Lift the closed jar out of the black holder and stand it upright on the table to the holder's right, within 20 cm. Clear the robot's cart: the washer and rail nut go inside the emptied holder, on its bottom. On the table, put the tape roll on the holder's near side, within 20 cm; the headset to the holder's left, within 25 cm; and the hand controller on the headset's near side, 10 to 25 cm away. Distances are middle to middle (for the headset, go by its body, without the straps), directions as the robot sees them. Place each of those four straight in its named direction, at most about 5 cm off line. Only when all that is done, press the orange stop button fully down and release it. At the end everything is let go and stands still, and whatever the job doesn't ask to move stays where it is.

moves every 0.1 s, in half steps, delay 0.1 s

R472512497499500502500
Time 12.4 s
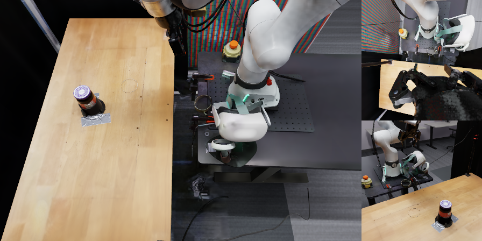C563 R497638389527595516507514401089e597558393

R445524496499502504500
R419534493496504507500
R425530494497504505500
R417530494497506505500
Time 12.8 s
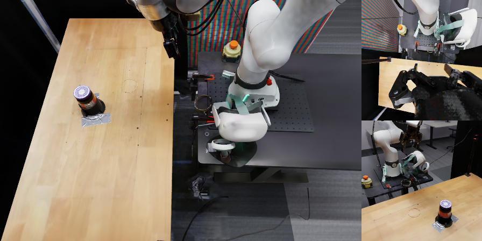C563 R492641388525596515507513401089e593557393

R410530494497506505500
R400532494498506508500
R417526494498506506500
R414528495498506506500
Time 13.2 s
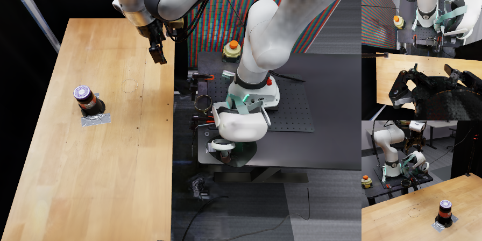C563 R481646387522597512505511401089e583554393

R410528496498506506500
R400532496498506508500
R416526498498504506500
R414528497498504506500
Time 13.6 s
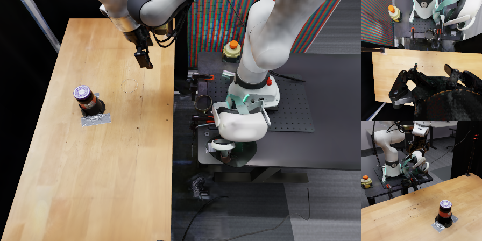C563 R469651386520598510503509400089e572553393

R408530496500504506500
R400532496500506508500
R416526498500504506500
R413528501500504506500
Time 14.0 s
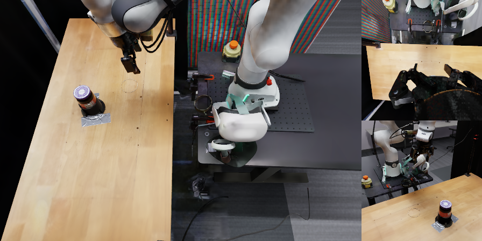C563 R458656384517598507502507400089e562553394

R406530502502504509500
R398532501502504509500
R415526502502504507500
R411528499500504506500
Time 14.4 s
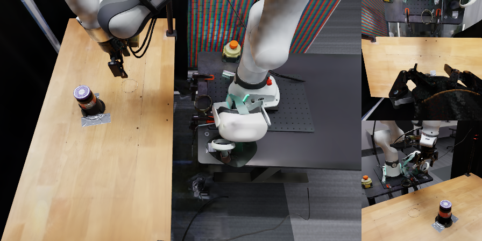C563 R446661384514599506500506400089e550554394

R405530499500504508500
R397534499501504511500
R413528501502504509500
R411530501500504506500
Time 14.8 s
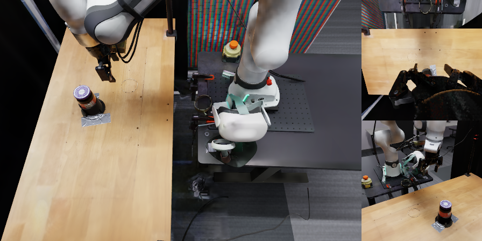C563 R436665383511599504498504400089e541556395

R407530500500504508500
R396532501500504508500
R413528501502504509500
R408530502500504508500
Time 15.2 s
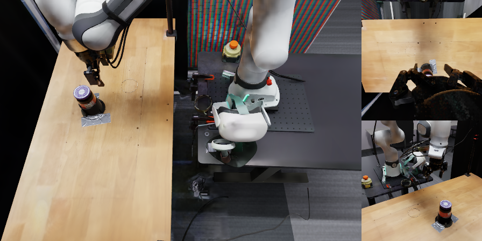C563 R424671382508600502497503400089e530561396

R404532501500504508500
R399532499500506508500
R410528503502504509500
R417526502502504509500
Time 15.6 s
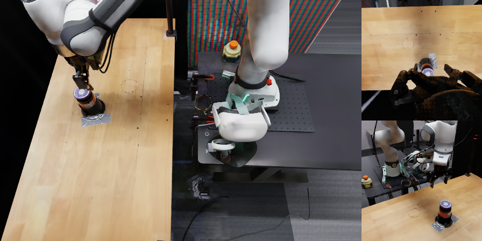C563 R414675381506600501495501400089e522565396

R427522503502504507500
R433516503502504507500
R439514502502504507500
R448510502502502507500
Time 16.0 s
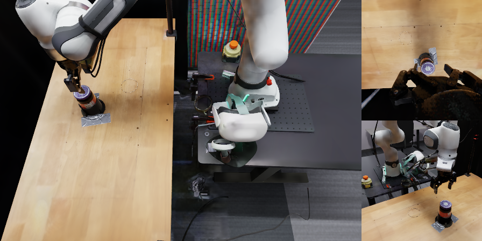C563 R405679380504600500494500400089e515570396

R453508504502502507500
R460506504503502505500
R462504504503502505500
R464504505503502505500
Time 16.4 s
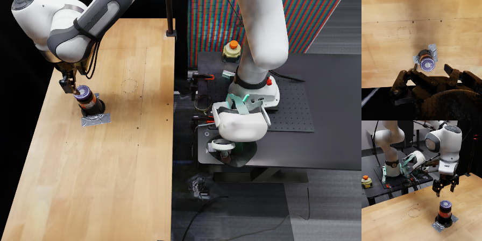C563 R400681380502600499493499400089e512573397

R466504503505502505500
R472504505505502505500
R476502504505502505500
R480498505
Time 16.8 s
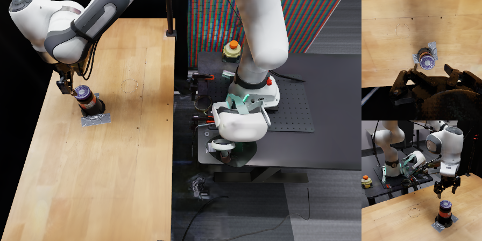C563 R398682380502600498493499400089e510574397

R484496506
R486496507
R486496507
R488498505
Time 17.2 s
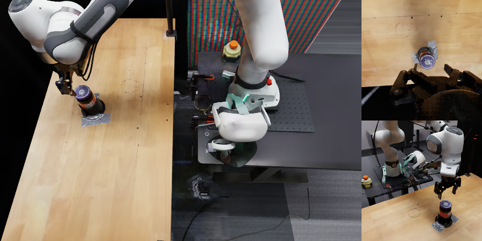C563 R397682380501600499493499400089e510575397

R493498504
R495500503
hold
hold
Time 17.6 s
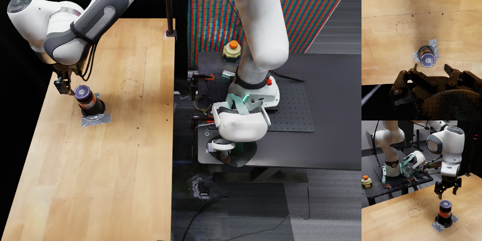C563 R396682380500600500492500400089e509575396

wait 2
R502526501
R504552501
R506574502
R508582502
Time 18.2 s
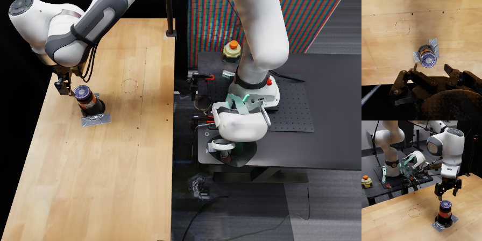C563 R395685381499600500492500400089e508576396

R510568501
R510554501
R510540501
R512532501
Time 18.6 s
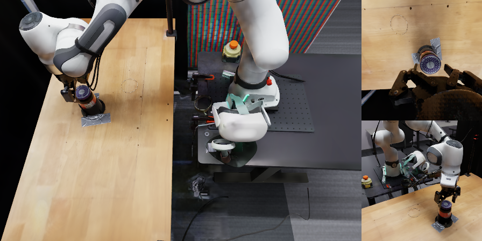C563 R395696381500600500492500400089e504580396

R512528501
R512524501
R512522503
R512520503
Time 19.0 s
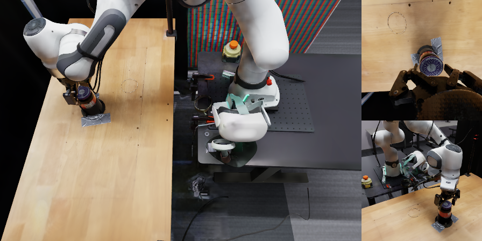C563 R395700380500600500492500400089e503582396

R512520503
R514520502
R514514502
R514508502
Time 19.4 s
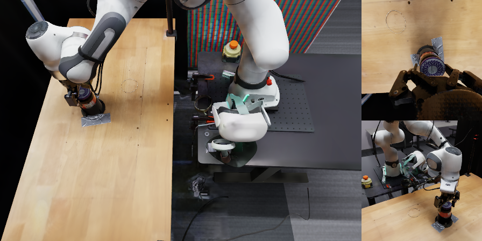C563 R395703381500600500492500400089e502583396

R512502501
R512500501
R512500503
R512498503
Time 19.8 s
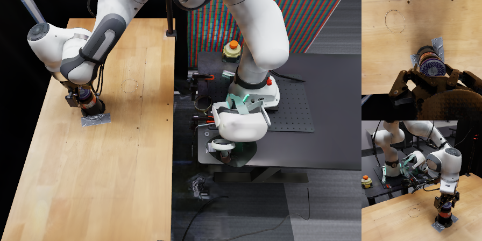C563 R395704380500600500492500400089e502584396

R510494503
R508492502
R506490502
R504492501
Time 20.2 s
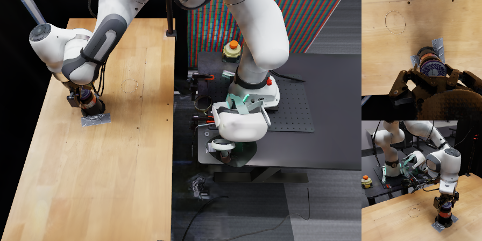C563 R396704381500600500492500400089e502583396

R502496501
hold
hold
hold
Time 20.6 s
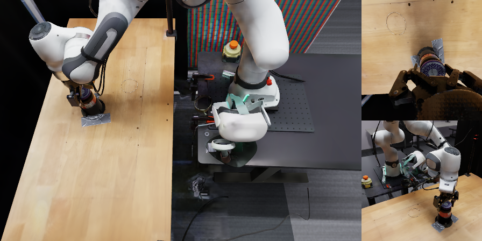C563 R397703381500600501492501400089e503582396

hold
R498502499500500500460
R498502499500500500460
R498502499500500500460
R498502499500500500460
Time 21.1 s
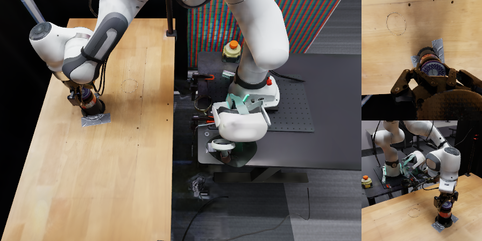C563 R397703381500600501492501400074e503582396

R498502499499500498460
R498502499499500498460
R498502499499500498460
hold
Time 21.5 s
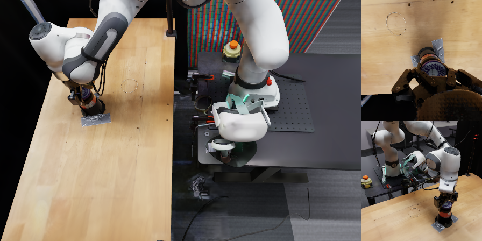C563 R397703381500600501492501400071e503582396

hold
hold
hold
hold
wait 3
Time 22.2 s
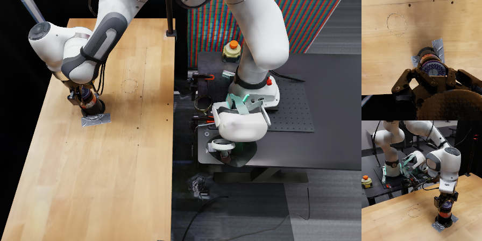C563 R397703381501600501492501400071e503583396

hold
R499456498
R499410498
R499364498
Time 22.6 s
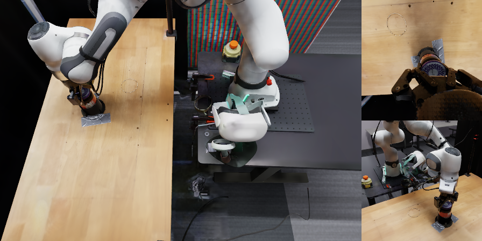C563 R397703381501600501492501400071e503582396

R499328498
R502352499
R509362527500498506490
R514378554
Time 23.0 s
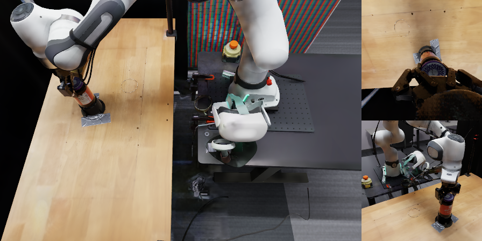C563 R395686382502600501491501400071e506578397

R516412579
R519438592
R518460596
R520472565
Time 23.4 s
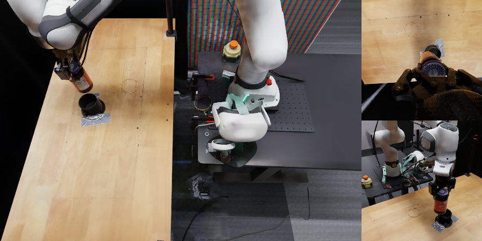C563 R395677396501600501491501400071e510574400

R521484560
R521492560
R518494563
R514514562498498506490
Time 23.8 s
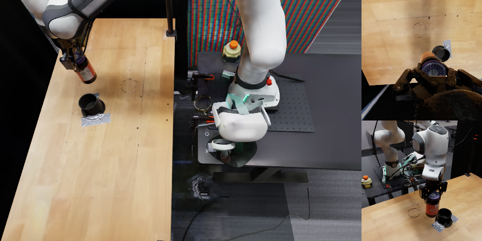C563 R397679405503600501491501400071e510575403

R510534556498498508490
R505534536498498508490
R499550518500496508490
R497556503500496508490
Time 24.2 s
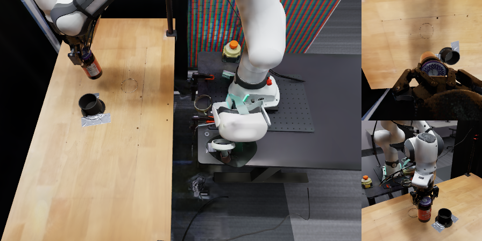C563 R400686414504600500491501400071e510576406

R495540497500498508490
R495538497500498508490
R492530498502498509490
R492526498502498509490
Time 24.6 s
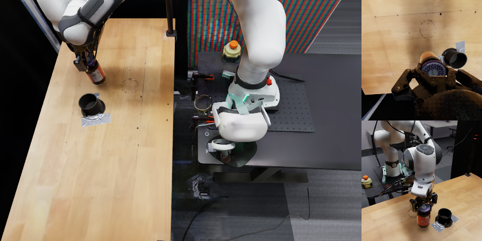C563 R400696415504600499492500400071e506579407

R494520498502498509490
R494514498502498509490
R494506500504498509490
R494500500504498509490
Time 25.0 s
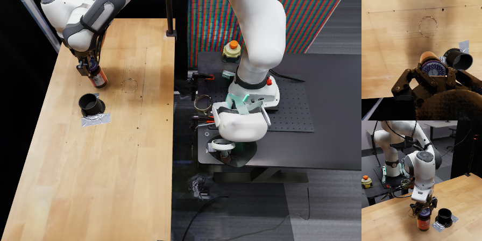C563 R400703414504600499491499400071e504582408

R494498500504498509490
R494496500504498507490
R496500499504498507490
R496506499504498507490
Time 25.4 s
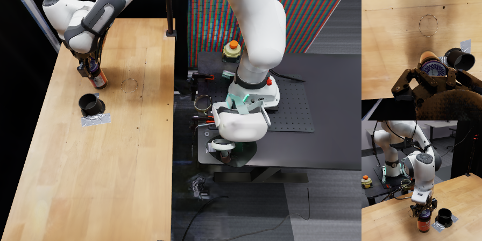C563 R399704414503600499491499400071e504582408

R496506499504498507490
R498506499504498507490
R498506499504498507490
R498506499504498507490
R498506499504498507490
R500506500503498505490
R502506499
R506504500
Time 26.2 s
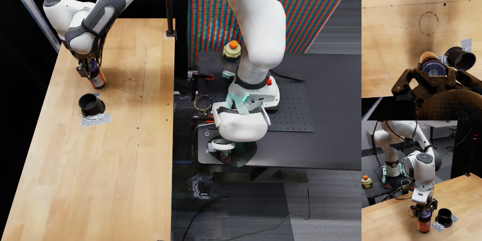C563 R398704414501600499492500400071e504582408

R506504500
R506504500
R506504500
R506504500
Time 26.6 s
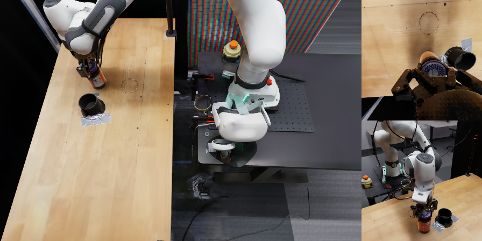C563 R398704414501600500492500400071e504582407

R506504500
R506504500
R506504500501498502518
R506502500501498502518
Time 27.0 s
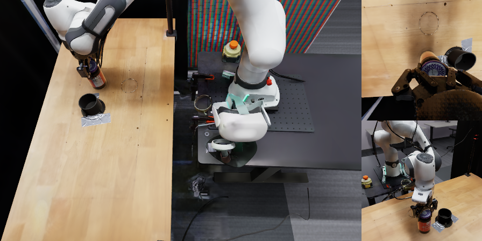C563 R398704414501600500492500400071e504582407

R506502500502498501518
R504498501502498501511
R499490502
R498488501
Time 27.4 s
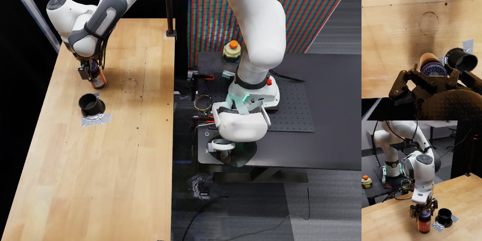C563 R399706414500600500492500400089e504582407

R498488501
R499488502
R499490502
R501494502
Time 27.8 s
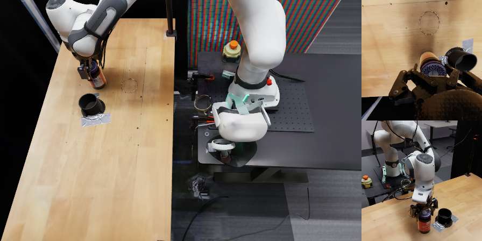C563 R399705414500600500493500400089e504582407

R504498501
R504500501
R504502499
R504502499
R504502499
R504502499
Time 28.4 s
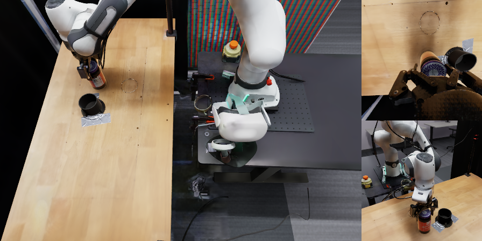C563 R399705414499600501493501400089e504581407

hold
hold
R500452500
R500404500
